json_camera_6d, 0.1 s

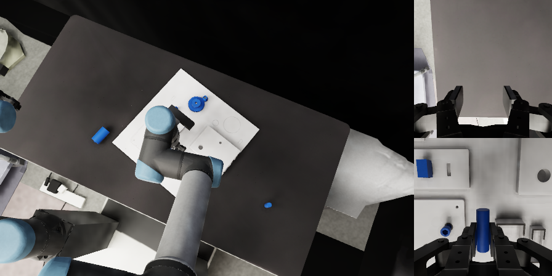R -122 20 1089, 0 24 97, 77 62 -15, 14. L -627 -109 1001, 0 24 97, 92 37 -9, 44. Camera 1130, 0 -24 -97
{"right": {"position": [-0.122, 0.020, 1.089], "rotation": [0.637, -0.748, 0.185, 0.771, 0.619, -0.150], "gripper": 0.014}, "left": {"position": [-0.627, -0.109, 1.001], "rotation": [0.382, -0.896, 0.227, 0.924, 0.372, -0.089], "gripper": 0.044}}

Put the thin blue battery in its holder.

{"right": {"position": [-0.088, 0.093, 1.080], "rotation": [0.638, -0.747, 0.188, 0.770, 0.619, -0.152], "gripper": 0.000}, "left": {"position": [-0.627, -0.109, 1.001], "rotation": [0.383, -0.896, 0.227, 0.924, 0.372, -0.089], "gripper": 0.044}}
